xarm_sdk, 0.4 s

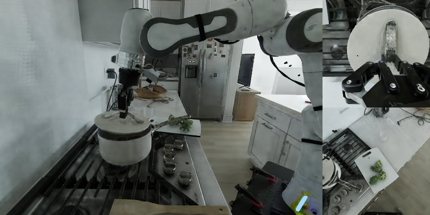R 551 448 213, 12 12 -99, -68 73 1, 22. Camera 51 754 421, 67 -68 -30, -70 -71 2
arm.set_servo_cartesian([550.5, 447.7, 213.0, 179.6, 9.6, -137.0])
arm.set_gripper_position(219)

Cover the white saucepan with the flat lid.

arm.set_servo_cartesian([544.7, 443.0, 197.5, 179.7, 8.8, -137.0])
arm.set_gripper_position(1)
